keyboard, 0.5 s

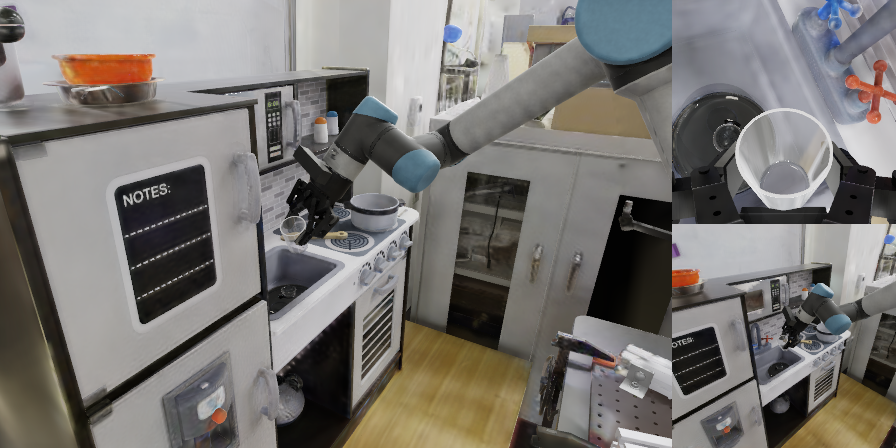R -81 360 826, -56 83 -3, -51 -32 80, 48. Camera 440, 0 39 92, 100 0 0

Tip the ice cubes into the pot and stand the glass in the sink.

> a36 f4 s73 k17 e1 j4 x40
